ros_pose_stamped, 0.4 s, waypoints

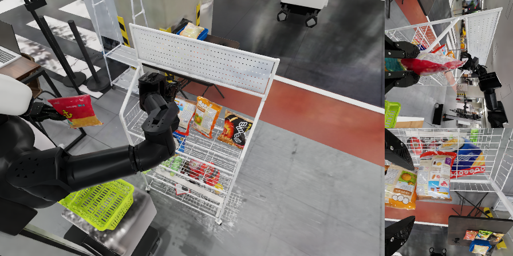R 641 -219 264, 59 6 -81, 80 9 59, 97. L 303 191 272, 53 -83 -18, -84 -53 -3, 16. Camera -28 -662 1043, 54 29 -79, 47 -88 0
right_pose: {position: {x: 0.6407, y: -0.2186, z: 0.2644}, orientation: {x: 0.633, y: 0.709, z: 0.231, w: 0.208}}
right_gripper: {position: 0.0970}
left_pose: {position: {x: 0.3025, y: 0.1906, z: 0.2724}, orientation: {x: 0.667, y: -0.379, z: 0.568, w: 0.299}}
left_gripper: {position: 0.0157}

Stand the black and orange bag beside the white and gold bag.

right_pose: {position: {x: 0.6356, y: -0.2219, z: 0.2637}, orientation: {x: 0.646, y: 0.694, z: 0.242, w: 0.203}}
right_gripper: {position: 0.0900}
left_pose: {position: {x: 0.3027, y: 0.1904, z: 0.2725}, orientation: {x: 0.667, y: -0.379, z: 0.568, w: 0.299}}
left_gripper: {position: 0.0000}
